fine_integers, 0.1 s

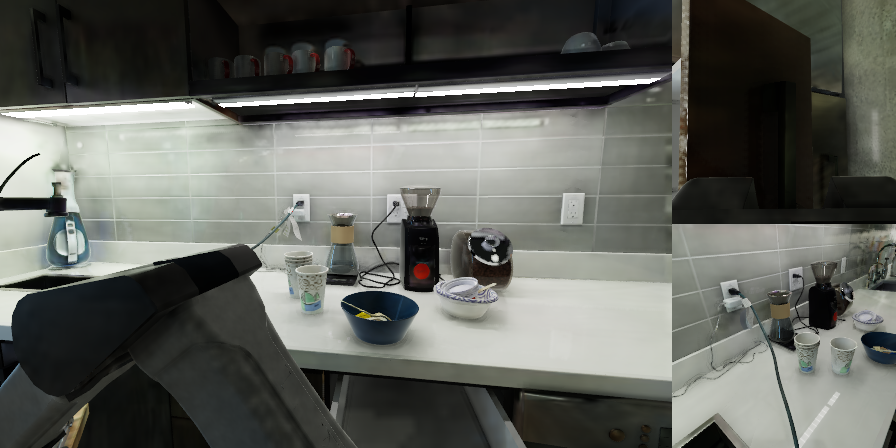R 393 -266 -116, 72 24 -65, -46 -53 -71, 12. Camera 176 -414 315, 52 85 -11, 85 -53 -1
39301,-26604,-11560,-21949,10332,-8040,1220

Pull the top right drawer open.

37935,-28070,-11460,-21916,10448,-8119,0
